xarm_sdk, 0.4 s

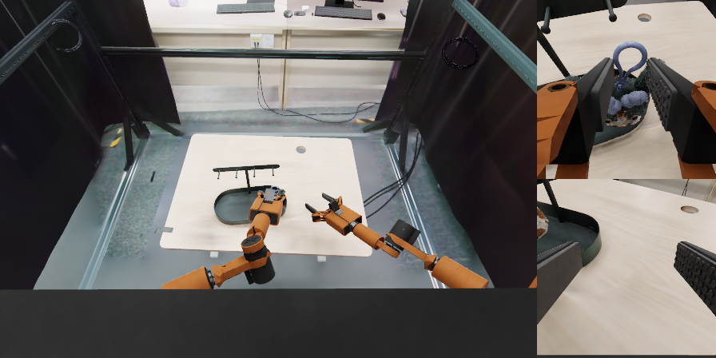R 550 -172 96, 75 51 -42, 56 -83 0, 72. L 525 -17 191, 79 -17 -59, -19 -98 2, 26. Base. Camera 58 -1 933, 58 0 -82, 0 -100 -1
right.set_servo_cartesian([550.4, -171.6, 95.6, -180.0, -65.0, 34.0])
right.set_gripper_position(847)
left.set_servo_cartesian([525.2, -17.3, 190.8, 178.2, -53.7, -9.8])
left.set_gripper_position(309)
base.move(0.0, 0.0, 0.0)

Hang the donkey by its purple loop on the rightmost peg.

right.set_servo_cartesian([550.4, -171.5, 95.6, -180.0, -65.0, 34.0])
left.set_servo_cartesian([537.9, -17.3, 193.5, 179.7, -54.3, -11.5])
left.set_gripper_position(253)
base.move(-0.1, 0.0, 0.0)
